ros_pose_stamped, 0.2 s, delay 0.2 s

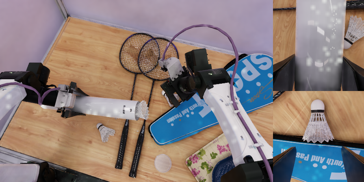R 428 -85 90, 20 35 -91, 85 -53 -1, 74. L 279 244 118, 19 -86 -47, -98 -13 -14, 64. Camera 145 6 745, 36 10 -93, 28 -96 0
right_pose: {position: {x: 0.4281, y: -0.0848, z: 0.0897}, orientation: {x: -0.856, y: -0.474, z: -0.177, w: 0.106}}
right_gripper: {position: 0.0735}
left_pose: {position: {x: 0.2793, y: 0.2444, z: 0.1183}, orientation: {x: 0.620, y: -0.591, z: 0.426, w: 0.291}}
left_gripper: {position: 0.0642}

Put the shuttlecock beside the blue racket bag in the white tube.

right_pose: {position: {x: 0.4302, y: -0.0809, z: 0.0666}, orientation: {x: -0.854, y: -0.478, z: -0.177, w: 0.107}}
right_gripper: {position: 0.0736}
left_pose: {position: {x: 0.2787, y: 0.2442, z: 0.1184}, orientation: {x: 0.621, y: -0.590, z: 0.425, w: 0.292}}
left_gripper: {position: 0.0575}
